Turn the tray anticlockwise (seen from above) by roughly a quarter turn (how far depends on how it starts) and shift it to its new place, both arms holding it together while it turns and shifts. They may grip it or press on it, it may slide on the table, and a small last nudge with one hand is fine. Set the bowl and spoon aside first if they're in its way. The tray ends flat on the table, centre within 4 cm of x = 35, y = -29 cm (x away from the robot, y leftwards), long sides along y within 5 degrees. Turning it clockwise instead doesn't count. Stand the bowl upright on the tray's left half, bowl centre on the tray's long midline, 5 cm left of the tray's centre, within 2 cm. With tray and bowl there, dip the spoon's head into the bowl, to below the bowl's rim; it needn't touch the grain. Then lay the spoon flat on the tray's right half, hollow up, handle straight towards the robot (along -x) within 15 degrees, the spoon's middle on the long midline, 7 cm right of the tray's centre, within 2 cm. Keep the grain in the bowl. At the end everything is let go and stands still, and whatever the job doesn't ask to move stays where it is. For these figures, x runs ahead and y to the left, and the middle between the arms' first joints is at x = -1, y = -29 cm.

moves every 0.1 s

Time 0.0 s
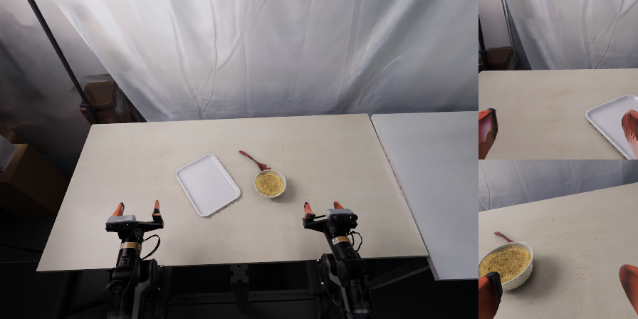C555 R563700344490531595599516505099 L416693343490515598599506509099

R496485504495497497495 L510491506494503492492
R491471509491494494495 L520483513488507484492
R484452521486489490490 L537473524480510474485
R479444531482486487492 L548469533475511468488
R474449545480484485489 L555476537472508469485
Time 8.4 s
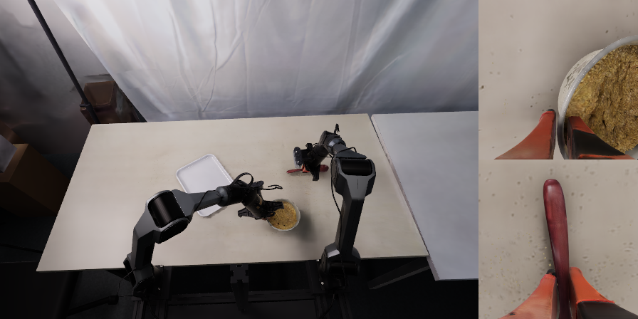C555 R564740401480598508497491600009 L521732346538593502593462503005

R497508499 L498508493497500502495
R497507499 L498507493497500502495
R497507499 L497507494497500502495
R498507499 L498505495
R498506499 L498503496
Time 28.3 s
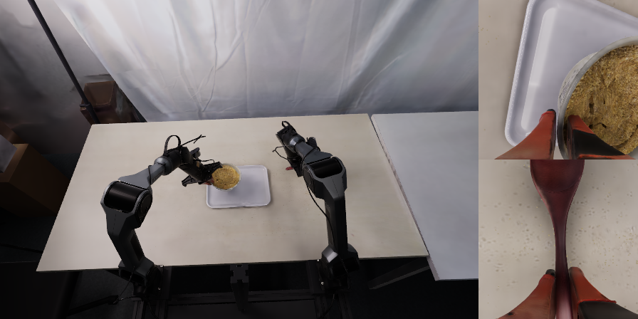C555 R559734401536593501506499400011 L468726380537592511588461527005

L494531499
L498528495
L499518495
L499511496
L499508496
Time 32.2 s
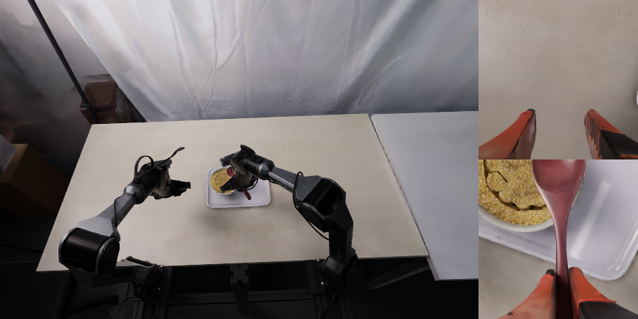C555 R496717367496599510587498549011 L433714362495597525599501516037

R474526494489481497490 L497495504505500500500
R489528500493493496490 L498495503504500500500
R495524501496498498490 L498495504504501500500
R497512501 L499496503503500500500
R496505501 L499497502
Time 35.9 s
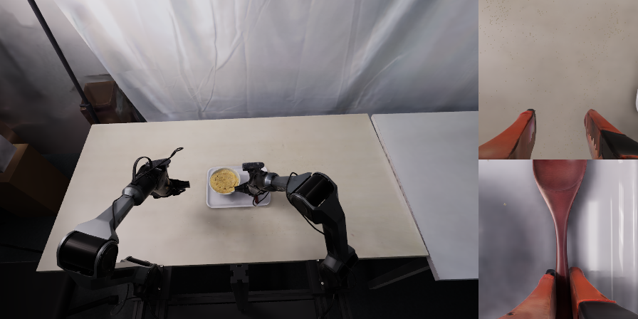C555 R511742380499594534600499506014 L433713363495596528599501516037

R501497500500500500522
R501485496500500500515
R499473493
R501456485
R504446478
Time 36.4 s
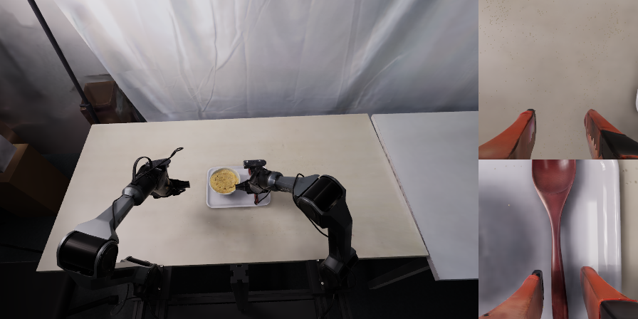C555 R512733378499594535600499505031 L433713363495596528599501516037

R513444472500500500506
R521447468499499500506
R522457470499499500506
R520465474
R512479484
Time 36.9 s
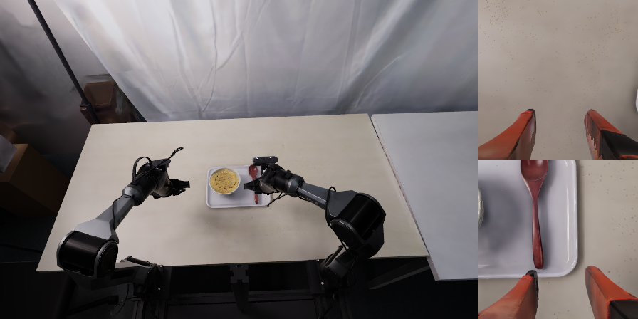C555 R520714367499594535600499506039 L433713363495596528599501516037

R505490492
R501496496
R499497498
R499497498
R499497498
R499497499
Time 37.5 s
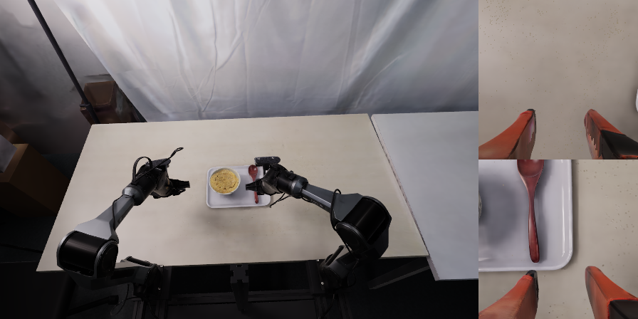C555 R521713366499594534600499506039 L433713363495596528599501516037

R499498500
R499498500
R499498501
R499498501
R499499501
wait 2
R508493501
R517487501
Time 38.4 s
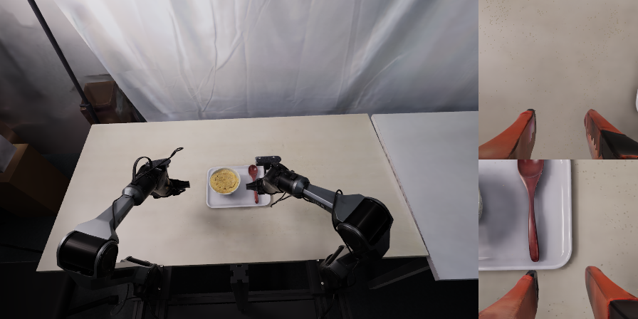C555 R522711366498594535600499506039 L433713363495596528599501516037

R524483500
R526483499
R518490498
R509497497
R503502498
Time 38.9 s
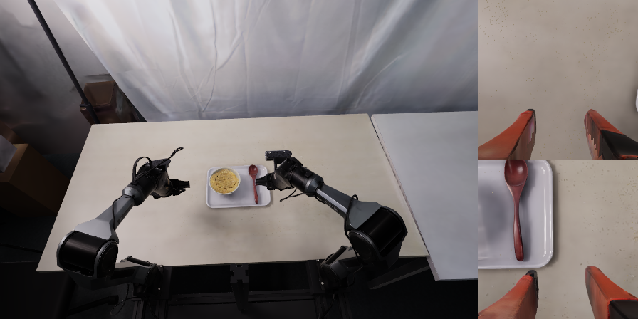C555 R529705367498594535600500506039 L433713363495596528599501516037

R502503498
R502502499
R502503499
R501502498
R501502498
hold
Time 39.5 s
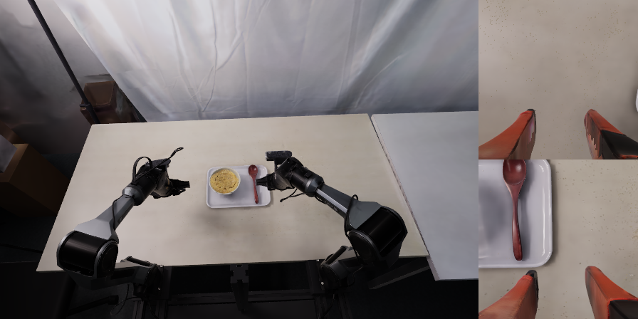C555 R530706366499594534600499506039 L433713363495596528599501516037

hold
hold
hold
hold
hold
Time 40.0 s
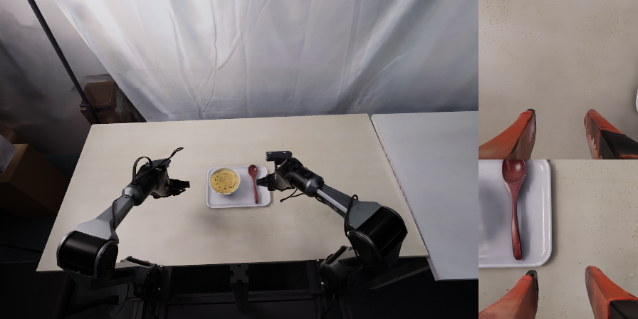C555 R530706366499594534600499506039 L433713363495596528599501516037

hold
hold
hold
hold
hold
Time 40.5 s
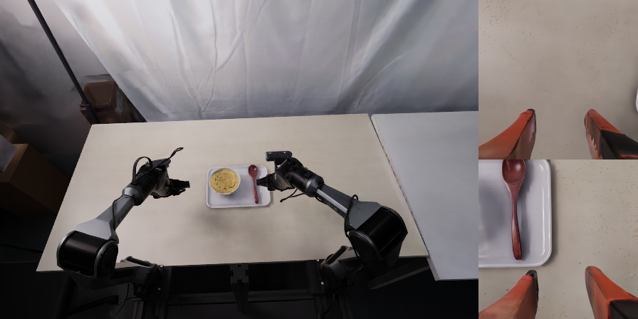C555 R530706366499594534600499506039 L433713363495596528599501516037

hold
hold
hold
hold
hold
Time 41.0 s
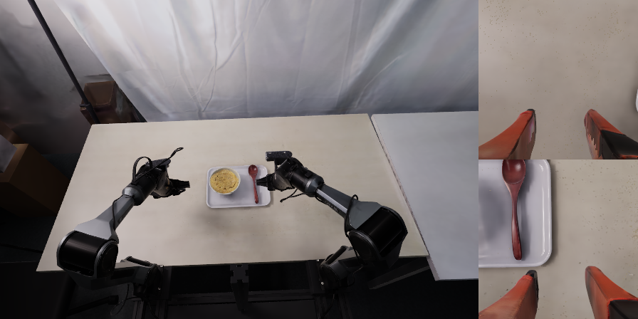C555 R530706366499594534600499506039 L433713363495596528599501516037

done
